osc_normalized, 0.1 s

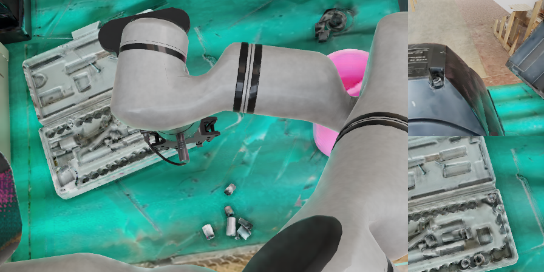R 300 -113 89, 20 4 -98, 6 -100 -3, 21. L 524 219 368, 81 -13 -57, -16 -99 0, 62. Camera -31 -198 850, 40 8 -91, -11 -99 -13

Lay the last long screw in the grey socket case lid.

[0.144, 0.054, -0.001, 0.006, -0.048, 0.051, 0.49, 0.000, 0.000, 0.000, 0.000, 0.000, 0.000, -1.00]
